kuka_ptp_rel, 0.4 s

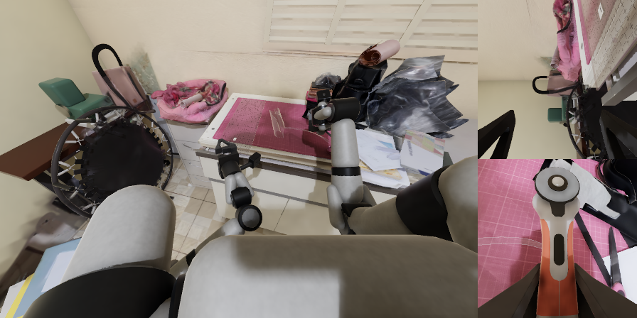R joints -11 6 4 -125 3 86 10, 610 -268 74, 72 -26 -64, -15 -96 22, 29. L joints 15 29 -50 -134 -122 68 -31, 468 126 63, 94 34 -1, -1 0 -100, 77. Torso joints 589. Base. Camera 66 63 429, 70 1 -72, 0 -100 -1

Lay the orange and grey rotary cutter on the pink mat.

R: PTP_REL {A1 3.08, A2 -6.41, A3 -3.60, A4 2.14, A5 -6.94, A6 -4.43, A7 -0.17}
R: GRIP(0.0)
L: GRIP(78.0)
SET_base({forward 0.0, left 0.0, turn_left 0.06})
